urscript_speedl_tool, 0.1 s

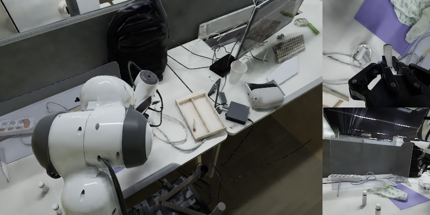R -139 914 610, -28 95 11, -90 -30 30, 22. Camera 1078, 0 80 60, 100 0 0

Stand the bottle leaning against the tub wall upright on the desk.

speedl(in_tool([0.003, 0.000, -0.005, 0.00, 0.00, 0.00]), a=5)
rq_move(255)
